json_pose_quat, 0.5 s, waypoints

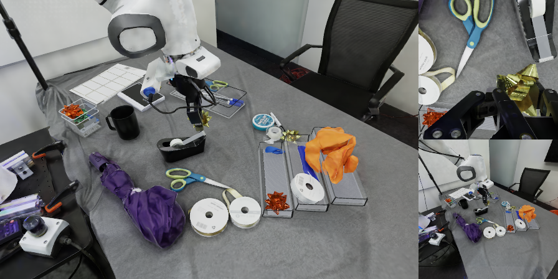R 558 -239 169, 8 -6 -100, 57 82 0, 33. Camera 285 -726 614, 39 63 -68, 82 -57 -6
{"arm": {"position": [0.558, -0.239, 0.169], "rotation": [0.045, 0.296, 0.954, -0.015], "gripper": 0.033}}

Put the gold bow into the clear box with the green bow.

{"arm": {"position": [0.516, -0.177, 0.185], "rotation": [0.048, 0.303, 0.952, -0.017], "gripper": 0.000}}
